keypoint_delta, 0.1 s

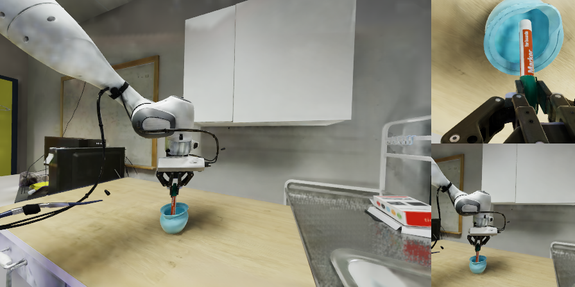R -155 195 536, -13 94 30, -94 -3 -33, 21. Camera 325, 0 1 100, 100 -3 0

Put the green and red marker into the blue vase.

R503523494482496503522499517
